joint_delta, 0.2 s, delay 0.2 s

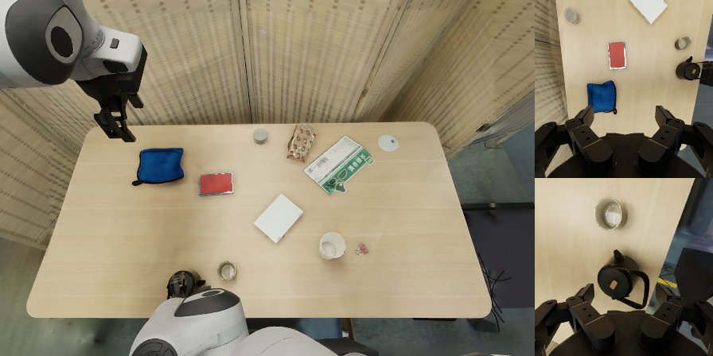R joints 44 4 18 -149 -45 165 138, 222 189 122, 28 17 -94, -94 -14 -31, 85. L joints 1 2 -1 -99 0 100 45, 569 245 412, -1 0 -100, -100 2 1, 85. Camera 198 -36 872, 43 0 -90, -4 -100 -2

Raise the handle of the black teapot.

R522527489524409508596499
